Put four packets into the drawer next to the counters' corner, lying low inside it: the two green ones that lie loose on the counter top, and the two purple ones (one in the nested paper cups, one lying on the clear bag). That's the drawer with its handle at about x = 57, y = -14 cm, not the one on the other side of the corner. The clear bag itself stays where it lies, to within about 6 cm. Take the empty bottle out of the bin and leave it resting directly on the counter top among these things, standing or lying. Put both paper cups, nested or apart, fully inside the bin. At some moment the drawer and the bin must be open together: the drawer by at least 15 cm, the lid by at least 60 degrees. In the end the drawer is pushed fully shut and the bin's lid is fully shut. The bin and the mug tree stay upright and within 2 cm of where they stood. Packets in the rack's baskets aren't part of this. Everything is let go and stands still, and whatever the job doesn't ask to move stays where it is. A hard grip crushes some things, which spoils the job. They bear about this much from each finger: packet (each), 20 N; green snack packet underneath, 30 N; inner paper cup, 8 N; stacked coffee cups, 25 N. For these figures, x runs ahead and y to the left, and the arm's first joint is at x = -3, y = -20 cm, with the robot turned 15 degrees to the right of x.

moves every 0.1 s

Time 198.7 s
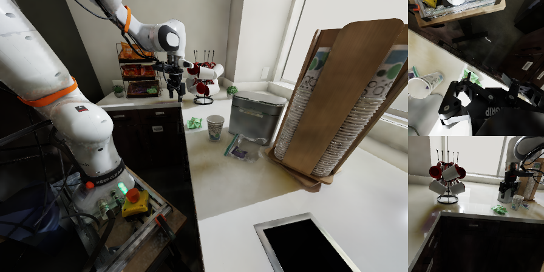C533 R461563434490599491433500575089e409460341

R494511508499493495460
R488523517498487490460
R481537527497479483460
R476547534496474479460
R474552537496472477464
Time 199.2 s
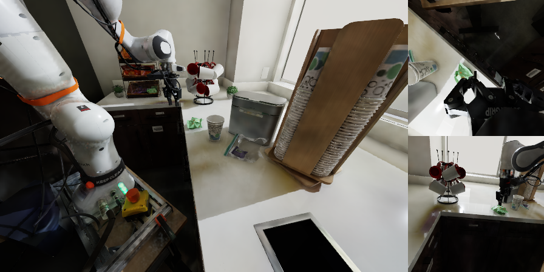C533 R455573441509599488420514558054e410461346

R474553539496471477473
R476552539497472477483
R478552540497472477492
R480552542497472478500
R481553544497472478500
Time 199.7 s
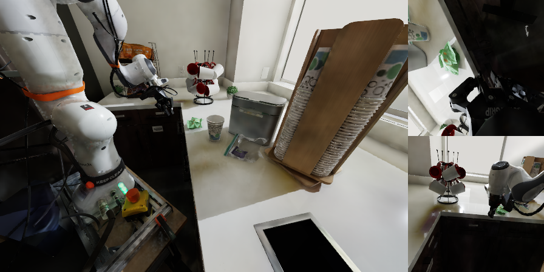C533 R446592454544590493413544522032e414464362

R483557549497474480500
R485560555498477482500
R489564558498479483500
R494566559497480483500
R498558553498484485500
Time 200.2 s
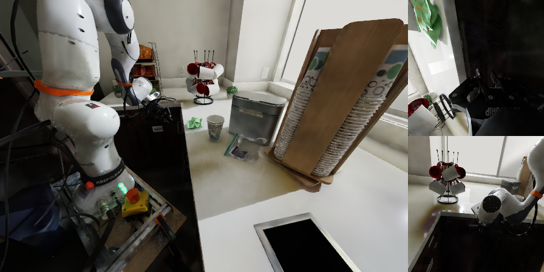C533 R439614470563577508423563493032e419476385

R501549546498487487500
R504530533500493491500
R505513523501497493500
R506501515501499495500
R506495510502500496500
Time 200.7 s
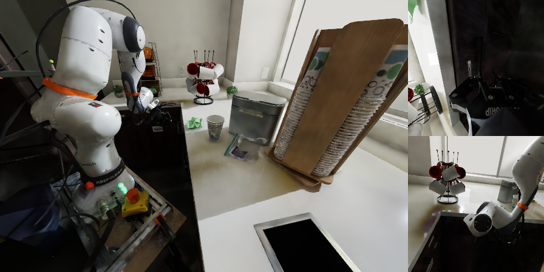C533 R438625478567573513429568485032e420487397

R505494507502500497500
R505495505501500497500
R504496503
R502498502
hold
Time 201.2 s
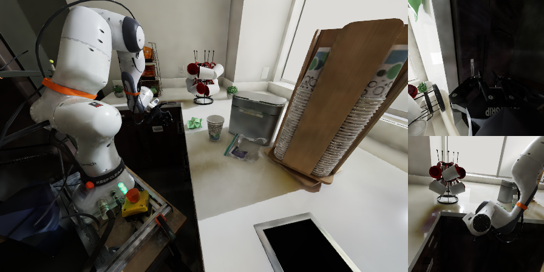C533 R439624480569571514430570486032e419487398

hold
hold
hold
R507507501
R514513502
R520519504
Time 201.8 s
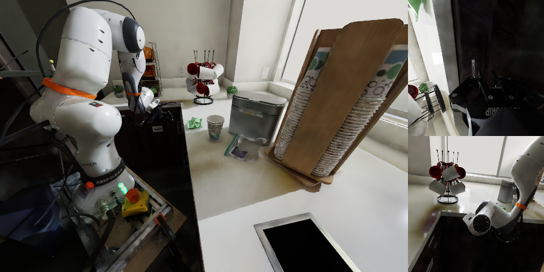C533 R442625480570570514432572486032e419488398

R522524505
R521526506
R518526507500500503500
R511519506501500504500
R504513505501500504500
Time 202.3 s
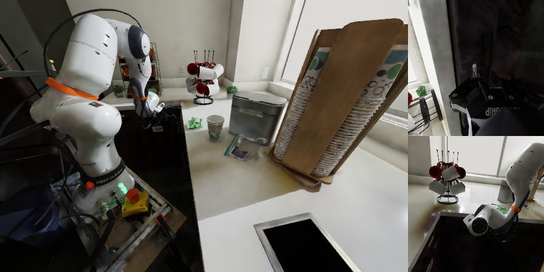C533 R450631481572568513433573486032e422492402

R499508504501499504474
R497504503501499504474
R497504503501499504477
R497504502501500504487
R484502499500500503493
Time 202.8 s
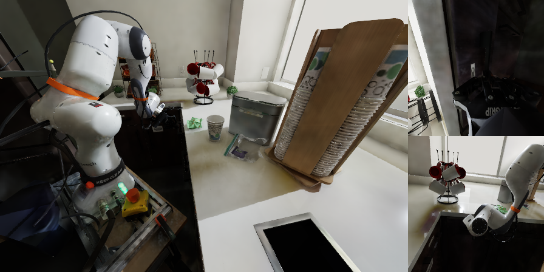C533 R450632482571569513432572486013e421493402

R469502496500500503493
R445501492500500503493
R422501487
R403501484500500503490
R393501482500499503490
R392501482501499504490
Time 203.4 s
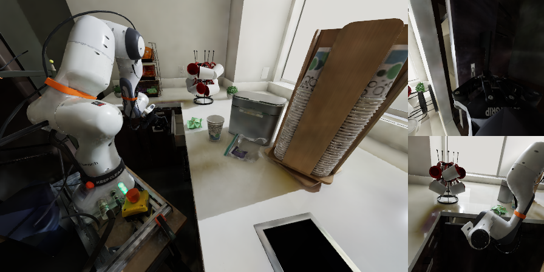C533 R428632477572569513433573487013e414493403

R396501483501499504490
R402501484500499504490
R408501485
R411501485
R412501486
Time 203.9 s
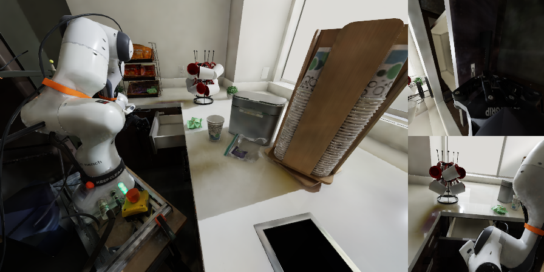C533 R396632471570570515431571486013e401494404

R412502486
R411502486
R421502488
R431502490
R454502494
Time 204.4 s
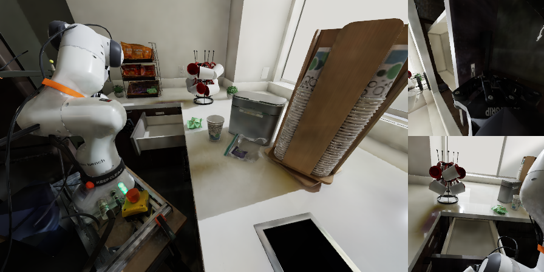C533 R370632466570570516431571486013e390499405

R473502498
R487502500498502501521
R494502502498502501521
R495502502498502501521
R496502498498502500512
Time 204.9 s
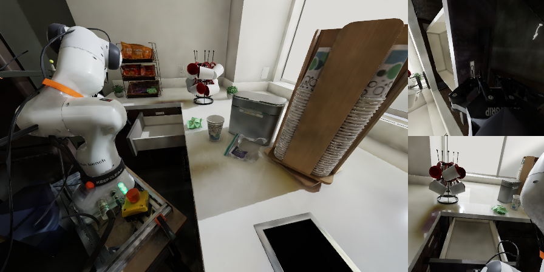C533 R365633467569571516430571487033e387501405

R498501495
R499500494
R500498495
R500496496
R500497498
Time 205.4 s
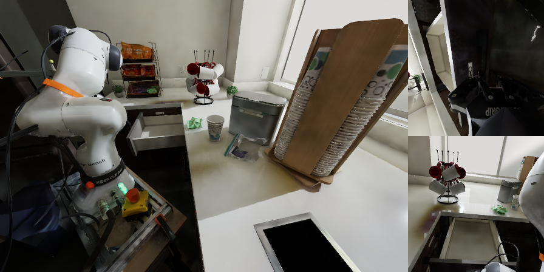C533 R364633465569571513430571487035e387502406

R501497499
R501498500
R501498500
hold
hold
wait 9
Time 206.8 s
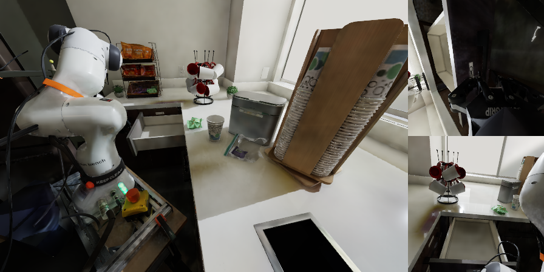C533 R364633466570571513431571487035e387501405

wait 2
R490489497
R480477495
R481456489502503503500
R485439484504507506500
R507429480507512509500
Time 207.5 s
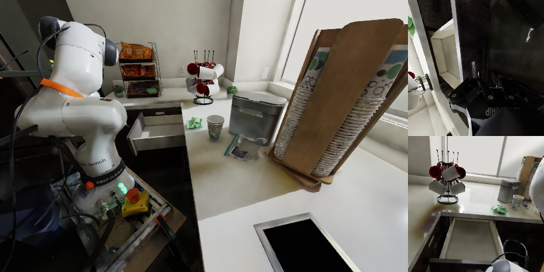C533 R358622462568573511428568490035e388494400

R528425476509516511500
R547428473511518512500
R554433471513520514500
R562441470514521516540
R566447469515522516540
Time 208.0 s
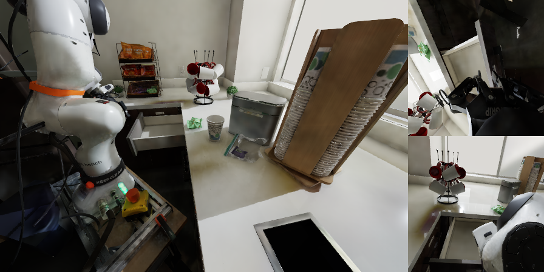C533 R373596454556583502418555516042e399472378

R573457470516524517540
R577464472517525517540
R582474475518525517534
R585480478518525517526
R585486479517525517517
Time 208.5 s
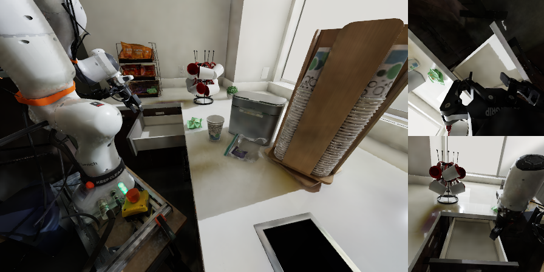C533 R402585446536593501420531552085e402461347

R584488480517525517509
R583489482517524517500
R582490483516524517500
R581490484516525516500
R581490485515525516500
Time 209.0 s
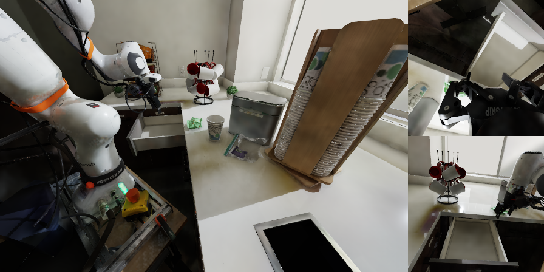C533 R433581439515598510440501580089e404461330

R581493485515525516500
R582495486514525516500
R583500486512522514500
R584504486511520512500
R585509488508517509500
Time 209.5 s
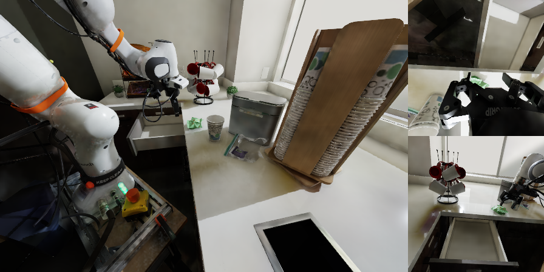C533 R462579432498597525469476592089e409461327

R588514491506514507500
R579517495503511505500
R570518497502509503500
R549515501499506501500
R531511503498503499500
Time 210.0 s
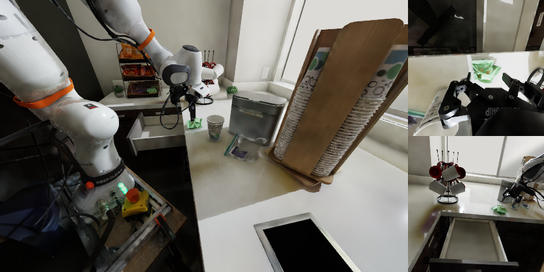C533 R484583428493595532484467593089e417461334

R519507505
R514505504
R512503504
R512503504
R511503503
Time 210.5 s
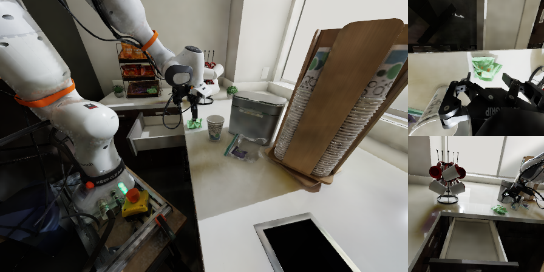C533 R486583429494595531484468593089e418461337

R508504502
R505503500
R503502499
hold
hold
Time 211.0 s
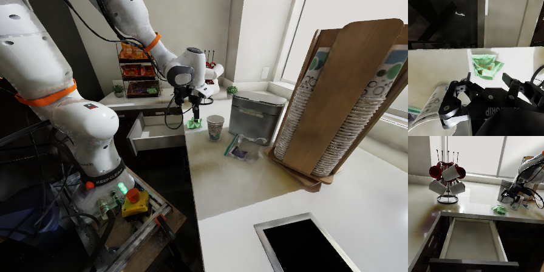C533 R488585429495595530484470594089e419461340

R499498499
R499498499
R499498499
R498498499
R498498499
R498498499
R498498499
R498498499
R498499499
R498500499
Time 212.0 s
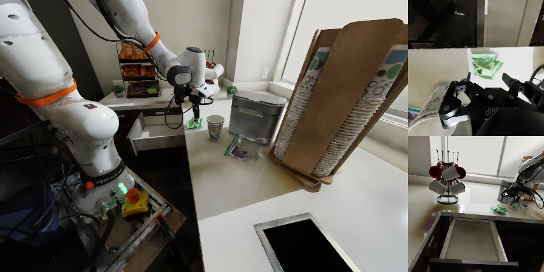C533 R488584430495595530484469594089e419461340

R498501498
R498501498
R498501498
hold
hold
hold
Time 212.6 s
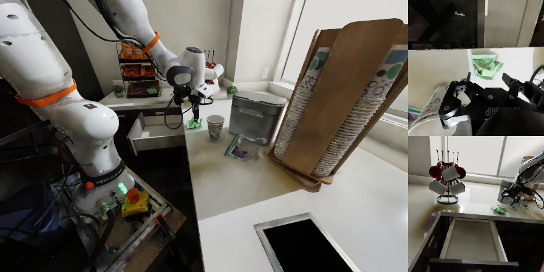C533 R488584429495595530484469594089e419461340

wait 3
R498512503500503501500
R495523507500506501500
R494532511500506500500
R496538514500505500500
R498539516500504500500
R501538516
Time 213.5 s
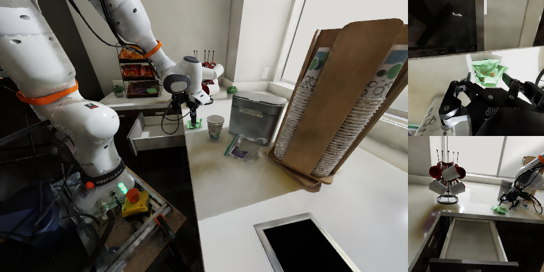C533 R485593431495595531489468594089e421462345

R504528513
R506518511
R507510510
R507505510
R506503508
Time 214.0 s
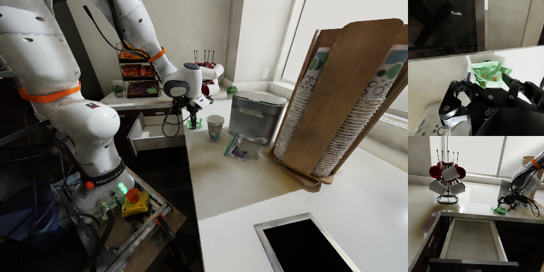C533 R485598433496595531489469594089e423463351

R504503505
R502503502
R501502499
R501500498
R500499498
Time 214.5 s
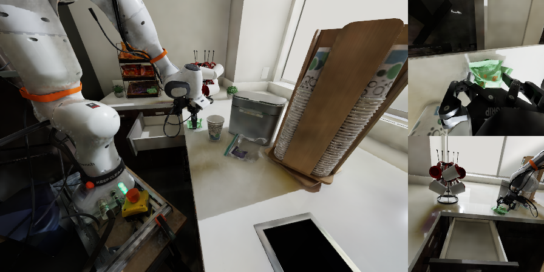C533 R486599434496595531490469595089e424463354

R500498498
R499498499
R499498499
R498498499
R498498499
R498498499
R498498499
R499498499
R498499499
R498499499
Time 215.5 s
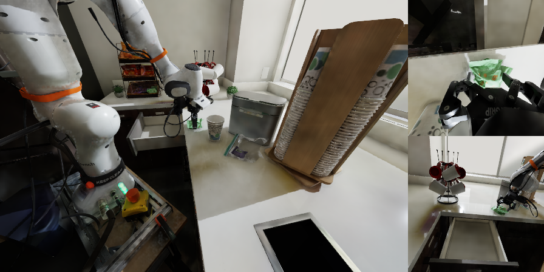C533 R486599434497595531490469594089e423463354

R498500499
R498500499
R498500498
R498501498
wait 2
R500500500500499500466
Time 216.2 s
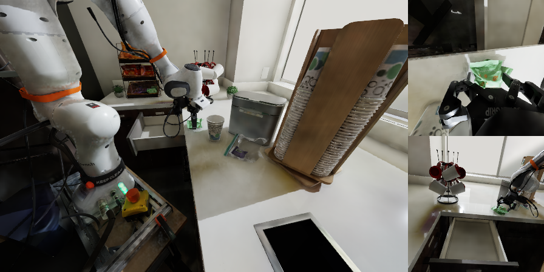C533 R486599434496595531490469594088e423463353

R500500500500500500466
R501500500500500500469
R500500500500500500478
R500500500499500500485
R500500500499500500485
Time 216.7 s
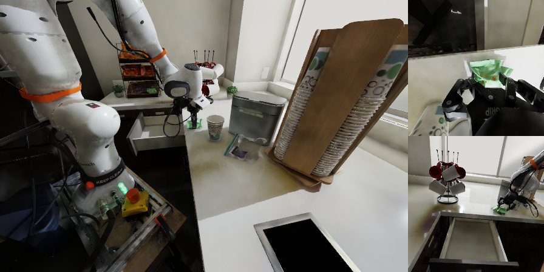C533 R486599434496595531489469594070e423463352

R500490500499500500485
R500479501
R497465503
R495454505
R494452505
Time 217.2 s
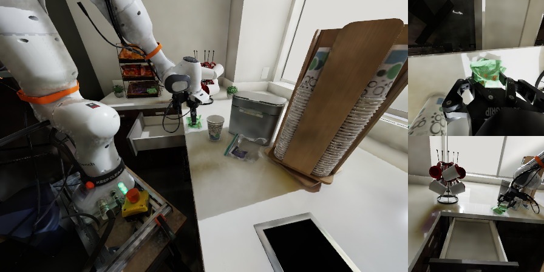C533 R485591435497595530487470595070e421462347

R494455505
R496469503
R498483502
R500493501
hold
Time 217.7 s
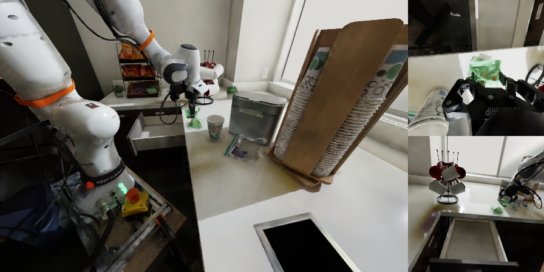C533 R483581435496595532488468594070e418461339

hold
hold
R501500502
R502500502
R503500502
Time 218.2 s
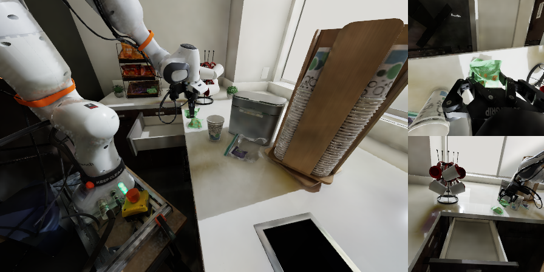C533 R483581435496595531489469594070e418461339

R503501502
R502501501
R502502501
R501502501
hold
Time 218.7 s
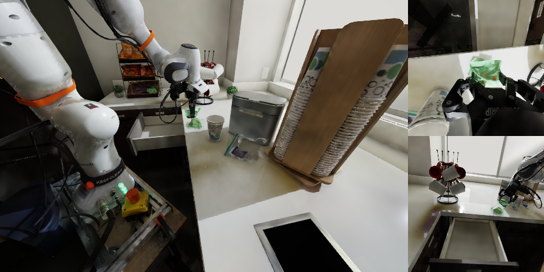C533 R484581436496595530489470595070e418461340

hold
hold
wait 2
R484498503501495500490
R469497505501490500490
R446494508501483500490
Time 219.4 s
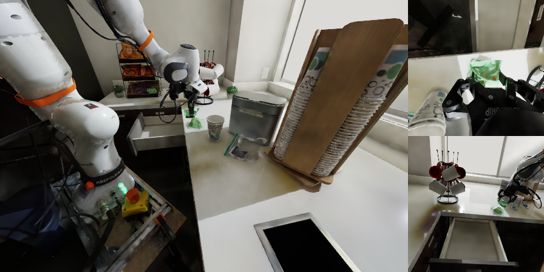C533 R480582437495596529486470594070e417461340

R428492508501478500490
R416490508502475500490
R413489506503474500490
R414496508503473500490
R417504510503472500490
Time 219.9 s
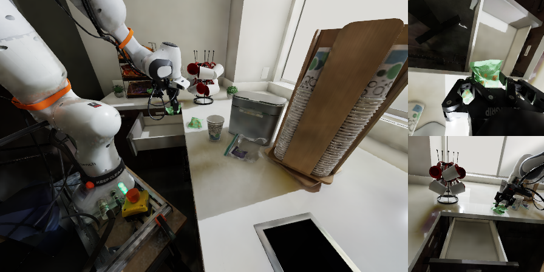C533 R451580443487596526458471586070e414461335

R423518516503471500490
R428529522502471501490
R436541526502471501490
R443551530502472500490
R449559530502479500490
